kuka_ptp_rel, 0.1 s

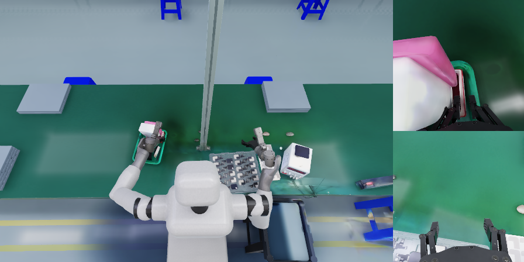R joints -6 18 22 -115 -10 55 48, 463 -338 193, 77 20 -60, 27 -96 2, 72. L joints -27 40 37 -83 -59 45 15, 562 253 59, 63 -15 -76, -23 -97 0, 16. Camera -151 25 1402, 49 -2 -87, -2 -100 1

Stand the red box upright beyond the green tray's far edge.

L: PTP_REL {A1 0.05, A2 -0.13, A3 0.30, A4 0.56, A5 0.34, A6 -0.61, A7 -0.40}
L: GRIP(14.7)
